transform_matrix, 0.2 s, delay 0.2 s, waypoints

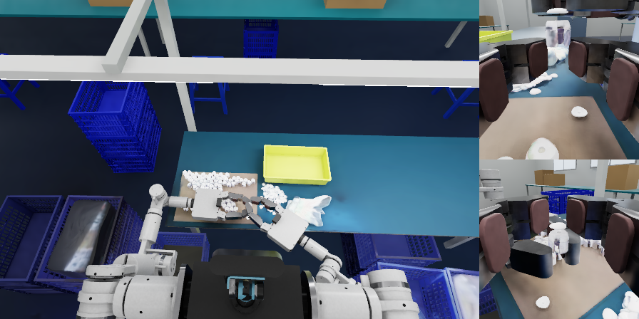R 459 -5 136, 59 80 -1, 80 -59 -4, 23. L 456 -15 79, -4 -100 0, -100 4 -4, 26. Camera -89 2 1332, 55 3 -83, 4 -100 -1
right matrix: 0.043 0.804 0.593 0.459 -0.014 -0.593 0.805 -0.005 0.999 -0.043 -0.014 0.136; gripper: 0.023
left matrix: -0.039 -0.999 -0.036 0.456 -0.002 0.036 -0.999 -0.015 0.999 -0.039 -0.004 0.079; gripper: 0.026

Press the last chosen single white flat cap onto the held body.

right matrix: 0.047 0.802 0.595 0.459 -0.019 -0.595 0.804 -0.005 0.999 -0.049 -0.013 0.133
left matrix: -0.036 -0.999 -0.031 0.456 0.003 0.031 -1.000 -0.014 0.999 -0.037 0.002 0.087
